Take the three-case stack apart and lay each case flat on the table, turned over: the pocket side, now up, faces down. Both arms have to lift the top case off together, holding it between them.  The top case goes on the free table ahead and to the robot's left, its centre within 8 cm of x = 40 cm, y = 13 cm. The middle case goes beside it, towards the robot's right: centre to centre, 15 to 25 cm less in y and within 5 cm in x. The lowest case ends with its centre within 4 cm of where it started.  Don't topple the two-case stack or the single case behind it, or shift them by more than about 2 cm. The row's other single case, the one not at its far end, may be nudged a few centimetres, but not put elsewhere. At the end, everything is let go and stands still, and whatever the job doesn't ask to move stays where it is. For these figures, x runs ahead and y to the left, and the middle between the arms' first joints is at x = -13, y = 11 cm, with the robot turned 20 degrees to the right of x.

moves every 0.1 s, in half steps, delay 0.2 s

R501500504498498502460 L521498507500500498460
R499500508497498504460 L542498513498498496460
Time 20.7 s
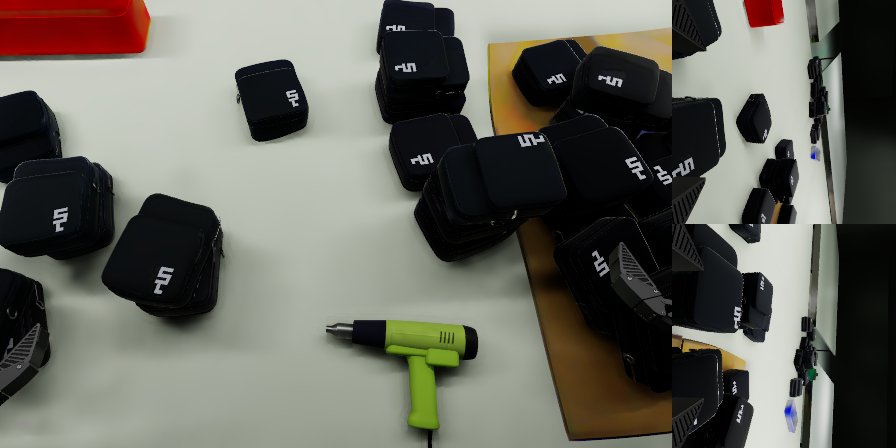C568 R603627300479525595597497522108e592647168 L404632278540528587591502458108e434651172

R502498518493496507460e552498532 L584494526495498491460
R503496526489496511460e569496548 L615492534495496489460
R508496529487494512460 L640488541494498487460e541504491
R504492532489494511460 L648488541494498487460e527498487
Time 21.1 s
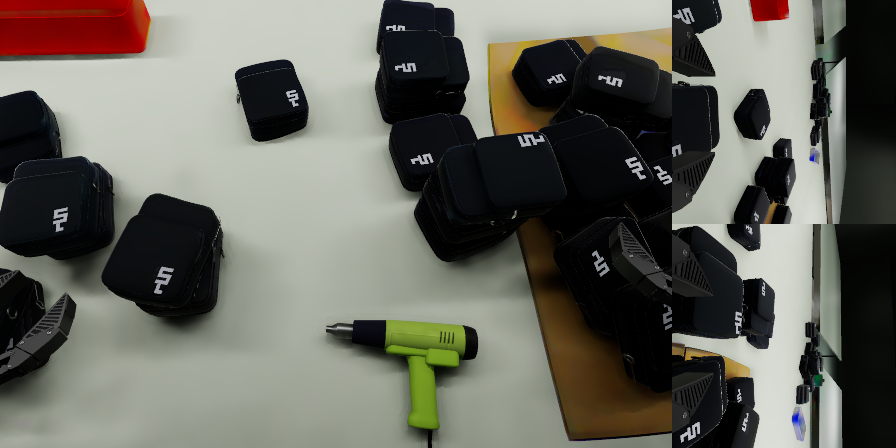C568 R602628302475529593597504525067e597648173 L415632282538529588592497461067e439652172

R506490533489494511460 L650494539490498487460
R505490536490494513464e557486569 L652490539490498485465
R505490536490494513476e558478559 L652486541494498487477e393444455
R504498532486492514490 L646498540490496487491e361436473
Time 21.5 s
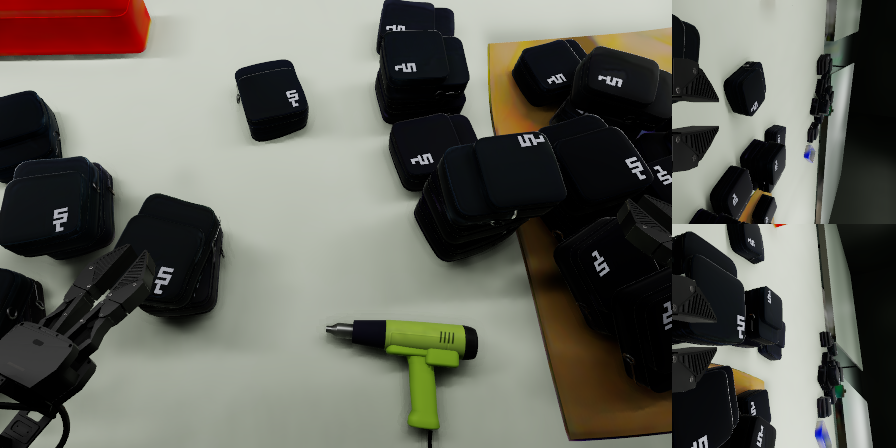C568 R602628308468535588595515528017e608648187 L443630291538529588593485465016e442652171

R503494522493496509500 L614506522490498487500e398456493
R504490512e511492509 L573510505491502489500e442476501
Re507494493 L530512494494504497500e488496504
R500504498
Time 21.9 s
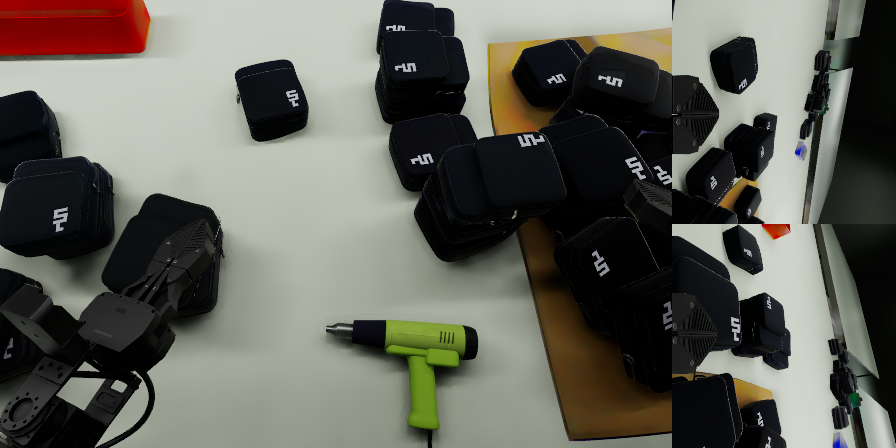C568 R603627313462538585592524530000e616645197 L463627298537529588593479469000e427645167

hold
hold
hold
hold
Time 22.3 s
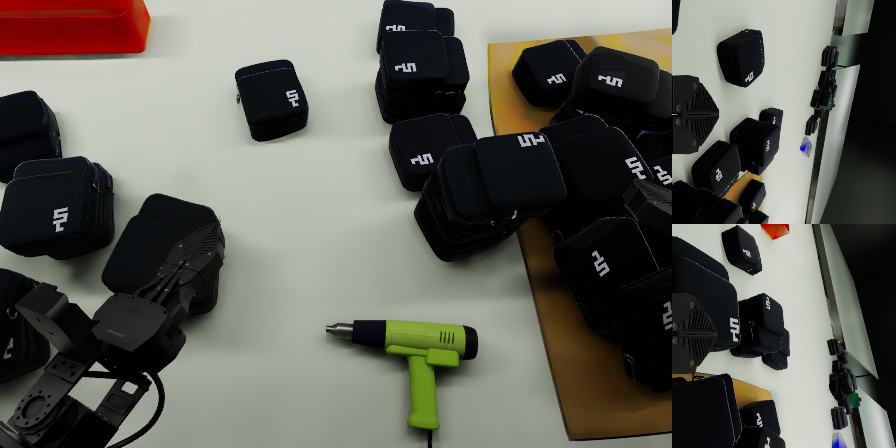C568 R603627313462538585592525530000e617644196 L464628297537530588592478468000e424645169

R501502504498498502500 L520500512498500496500
R499504510496498502500 L535502524495500495500
R500506518493496507500e533474504 L567502548495502491500e469536603
R499506524491494509500e545464504 L591504567493504489500e479546638
R505518526487494510500 L616508574490506485500
R502516528487494512500 L623506577490504483500
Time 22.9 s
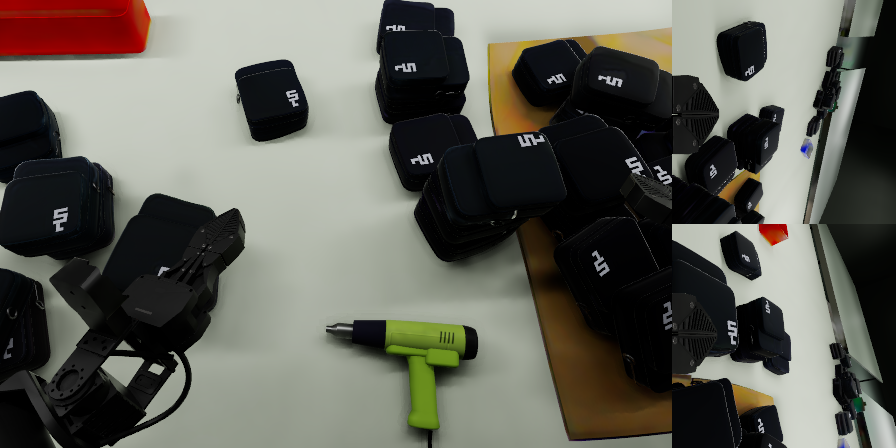C568 R602628316459539583590529531000e620642198 L473629304537532587592473471000e423650182

R502516530489496511500e538462513 L631510560492502485500
R500518528489496509500e539458503 L631512544494500487500
R501534520487494508500 L632518519495500489500e568518542
R501532520491494509500 L630524506495498491500e555512523
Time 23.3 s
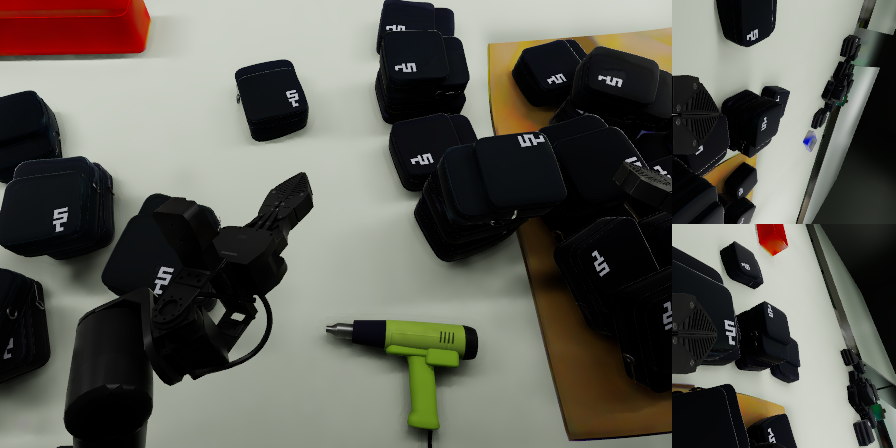C568 R602630321453541578587538532000e627635201 L495632318540534585589462474000e432659207

R501528522493496509500 L628530496497496490500
R501528522491496507500e518478512 L632530493497496490500
R501524520491496507500e518476514 L626530492495498493500e560504514
R502526516493496507500 L616526493495498493500e549500524
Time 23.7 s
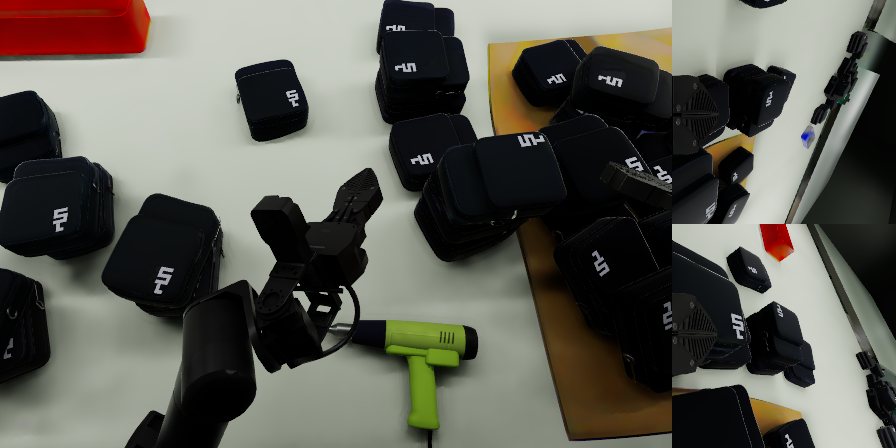C568 R602637325448543574583546532000e630631203 L519636321537532587587456479000e446662212

R500518512495498507500 L584520497
R501512510 L562516494498500496500
R501504506 L528508498
L512504498e494498515
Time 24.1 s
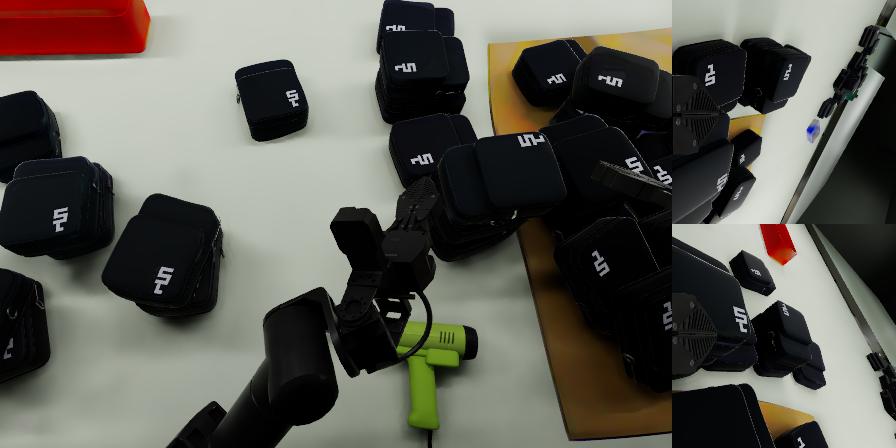C568 R602641328444544570580551531000e632629206 L538640321537533587586452481000e456663215

L500502502e486498516
hold
hold
hold
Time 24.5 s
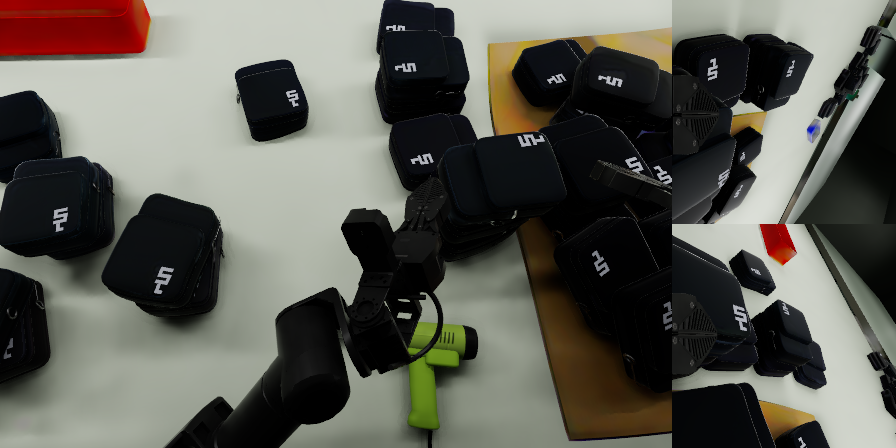C568 R602641329444544570580551531000e632629206 L541640321537533587585451482000e456663216

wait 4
R497510508 L503510508
R492520515 L506520515
R485538522 L511538527e481496529
R479550527 L514548534e479494537
R476558521 L516556530
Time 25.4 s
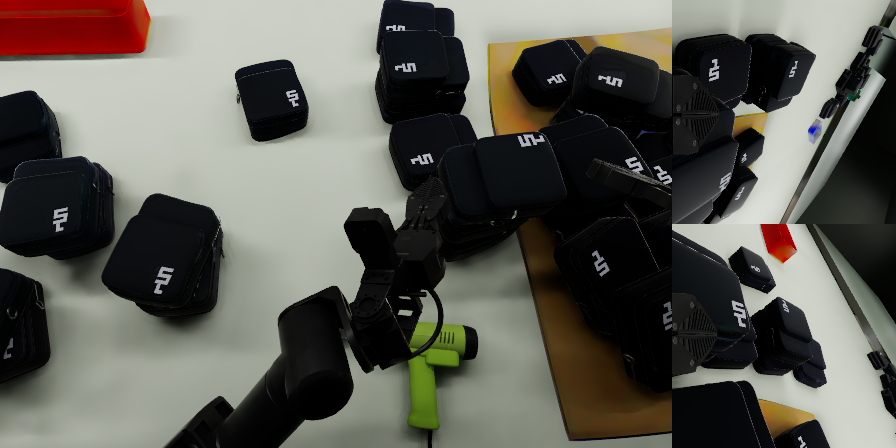C568 R602644331445544571580551531000e632629207 L542644323537533587585451482000e456662217

R478556515 L517554522
R475540507 L520542512e493496523
R472526500 L523528505e492494531
R473510497 L527510503
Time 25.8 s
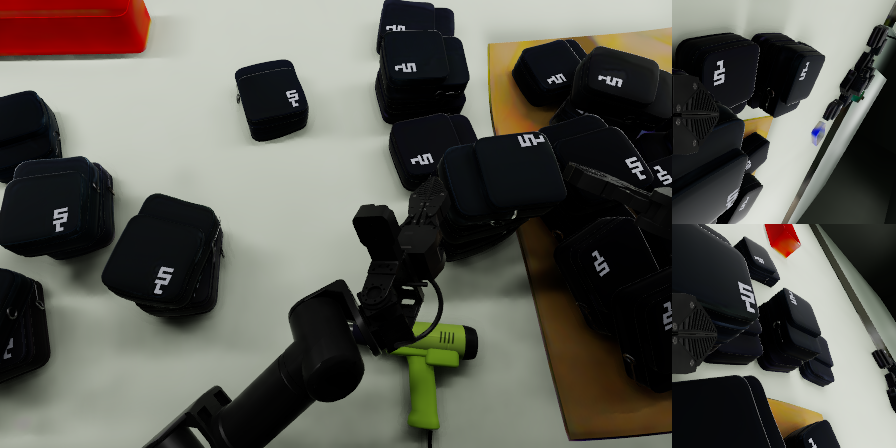C568 R598654335444544571580551531000e630632208 L545654328537533587585451482000e454662221

R475506493 L526502501
R481492492 L518486500e500492530
R483482490 L518476496e491490537
R482460488 L519454490
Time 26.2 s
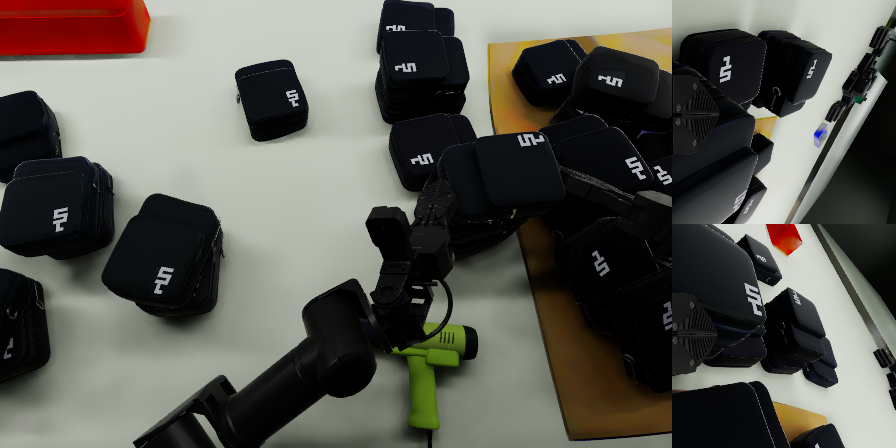C568 R595656335446544571581550530000e628634208 L548656329536533587586451483000e454661226

R482444488499494504500 L516440486
R482446488501494504500 L516442486
R483458490 L517452488e494488535
R481480490 L515472490e492488529
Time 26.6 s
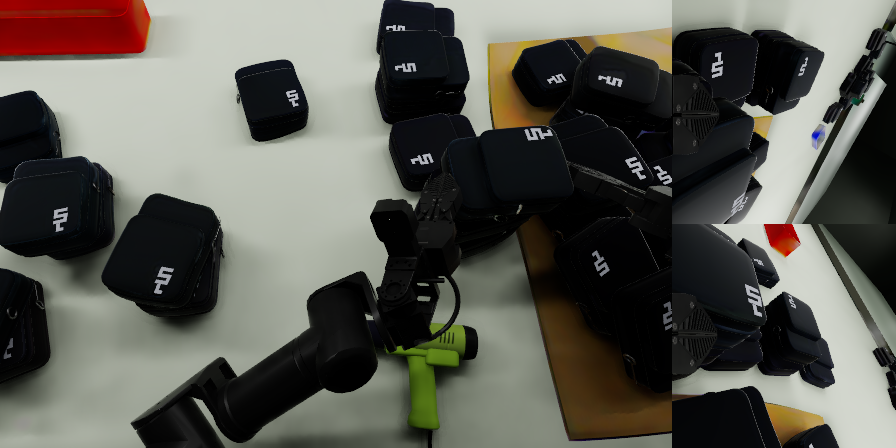C568 R595649334446545571581550530000e629633209 L548649329535534587586452484000e453659231

R481490492 L515482492
R481498492 L515492492
R481496492 L515494492
R481498492 L515494490
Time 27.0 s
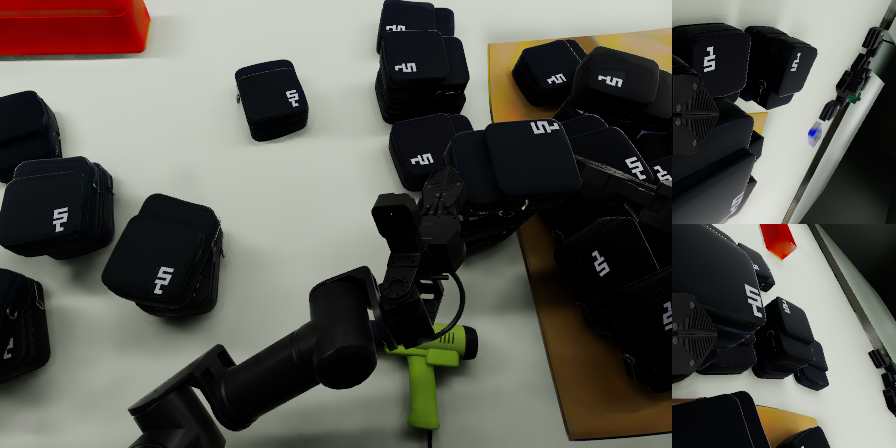C568 R595646334446545571581550530000e629632211 L548645328535533588586452484000e452658235

R481498492 L515494490
R481498492 L515494490
R481498492 L515494490
R481498492 L515494490
R481498492 L515494490
R481498492 L515494490
R481498492 L515494490
R481498492 L515494490
R468496488491496507500 L503492490493504495500
R458494485482498514500 L491490489485502490500
R435486480469498526500 L464480490472500483500
R418482474458500534500 L448476488463498479500e474492515
R399480469454500538500 L426470491459496477500e462488521
R390488464451502539500e520472512 L416472491457496477500
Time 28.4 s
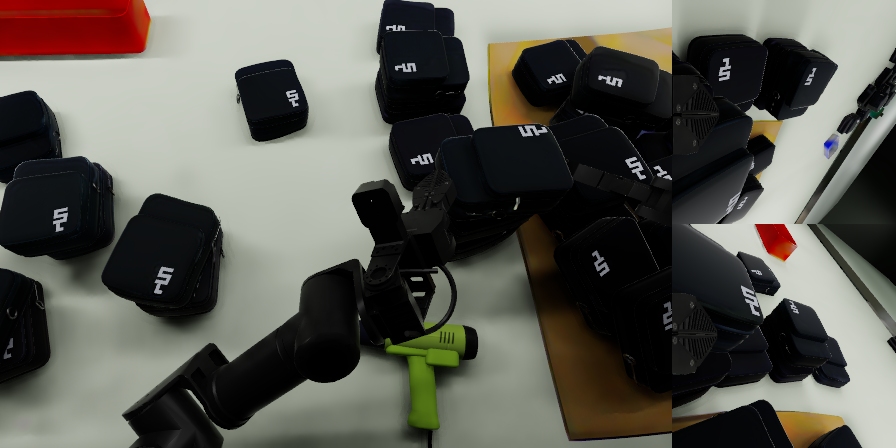C568 R589645332443551565576563517000e629631215 L542645327537545581582444494000e450658235

R375502453451506539500e507492495 L402474490457496479500
R368506446452508536500 L396482489458498483500
R361514439454510536500 L390490490458498487500e418470523
R359516441458514536500 L390496492460498487500e386450527
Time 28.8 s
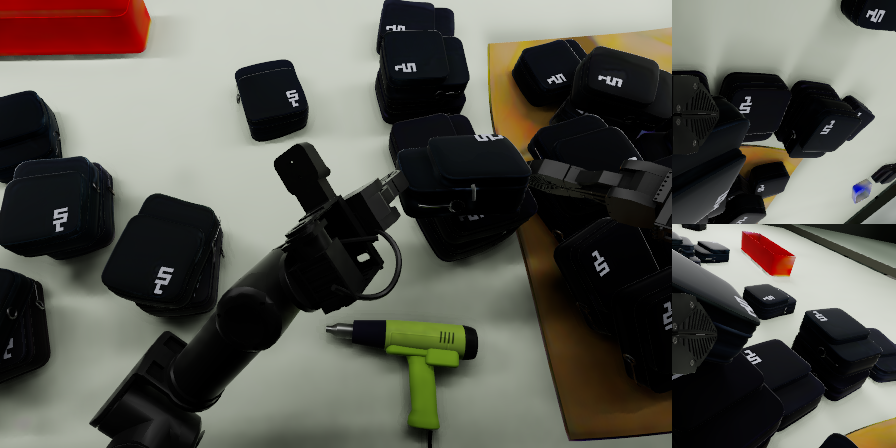C568 R571642326434554553556582486000e631629218 L524643324542565563574435518000e441655238

R361528439460518531500 L394512491461496491500
R365536439461520529500 L398528491461496495500
R370546442463522525500 L404542490459498497500e406442494
R370552442461522523500 L406550490459496497500e416442493
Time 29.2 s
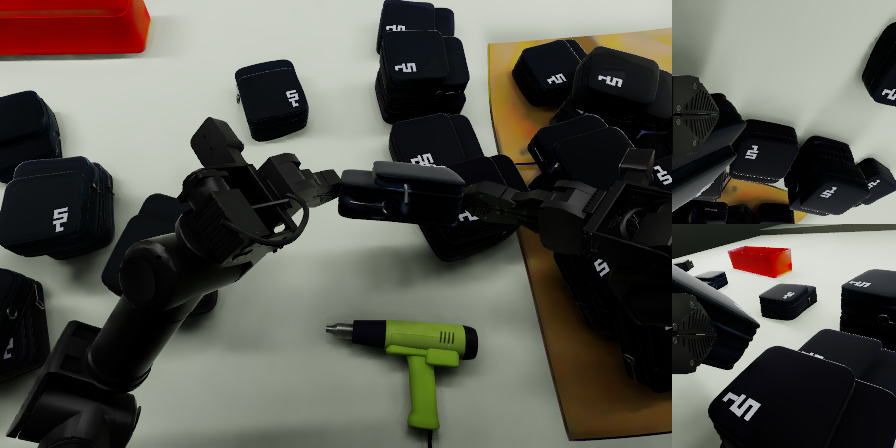C568 R548648318431555548533582453000e622639214 L501647322545579541568440541000e422646241

R380558443459524523500 L416556491458492499500
R386560446457524526500 L426564489454488502500
R403568452453524526500 L442572487450486506500e457436524
R414572459453522528500 L454578486449484509500e468434534
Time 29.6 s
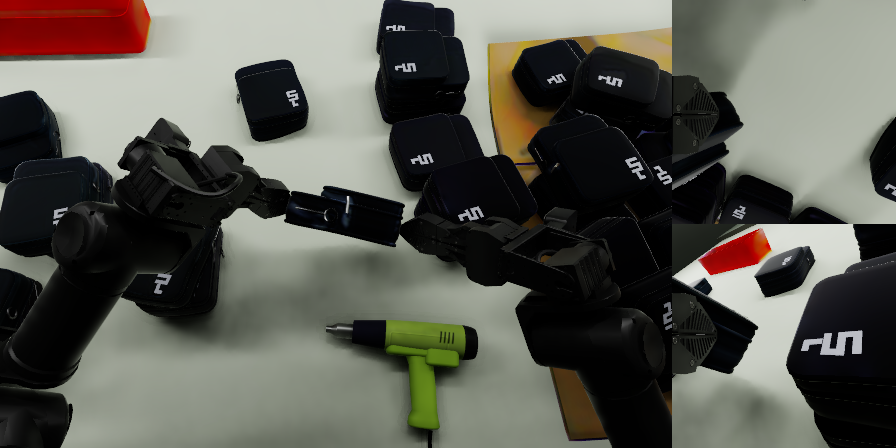C568 R527661310433558547508568427000e605651209 L481658319544588517565456561000e407636240

R435566468463518523500 L472570487461488507500
R450558474472512516500 L487560490472492506500
R470544486485504510500e495500495 L503548492484496500500
R479536491495500507500e516496500 L511538493494500497500
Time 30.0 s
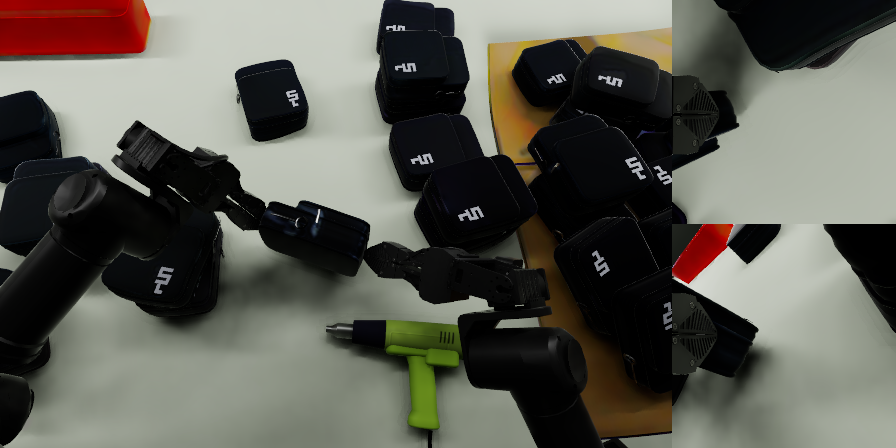C568 R515675304432561541486544411000e591657204 L470673318537593494559481579000e401626244

R493524491 L513526494e496494502
R498516486 L509518495e494488503
R508508485502494500500 L501504496
R518500486506494497500e535488489 L490494501502504498500
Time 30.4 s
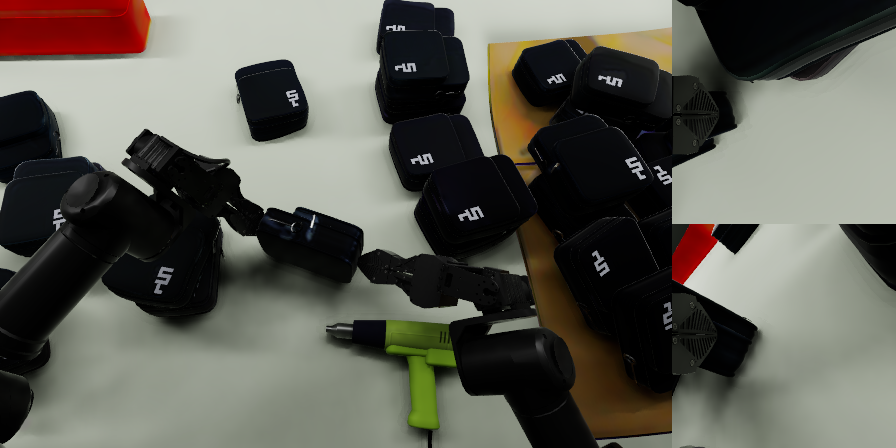C568 R513682303431560540483540410000e592657203 L468680318537592491557485581000e401625245

R521494491517488492540e547484490 L483484506506504499500
R517492492529480488540 L481476510510504501500
R509492495540472483540 L491468507512506500500
R504494498548466478540 L497462504516506500500
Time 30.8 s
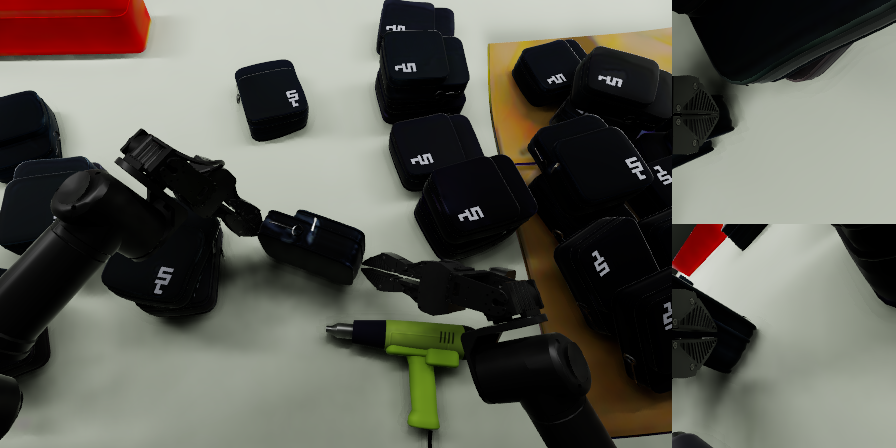C568 R516681301430559540491548413015e599654201 L466679318538592491559483579000e399623245

R500496498552464477540 L499460504518506500500e476472487
R498494498552464477540 L496462502516508500500
R498494498551464475540 L498462500514508500500
R498492500552464477533 L500462502516506498500
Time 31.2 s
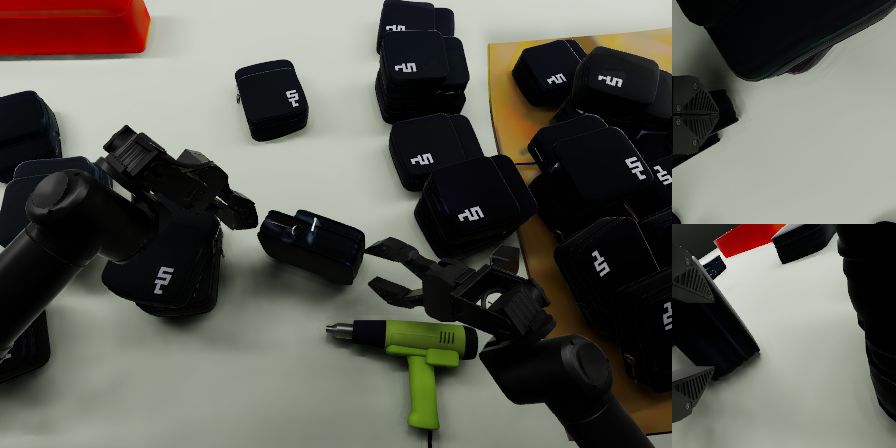C568 R516679301428554544518575437068e610649203 L465672319538593500562475574000e396619242

R498492500552464477522 L498462502518508498500
R500494500551464475510 L498464500516508500500
R498492500552464477500 L499460506520510499500
R498492502552464477500e517482522 L500456512526512499500
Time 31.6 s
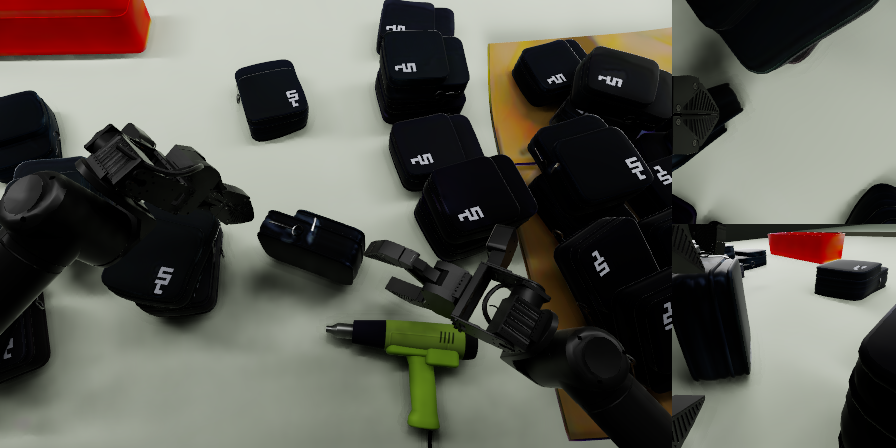C568 R515677302425549545543587477106e619643207 L465665320538592508566467568000e392615239

R496492501552464477500e513486521 L496454519534514500500
R497488504552464477500 L497452523540516501500
R498488502552464477500 L497450525544518500500
R496488502552464477500 L499448524544520498500
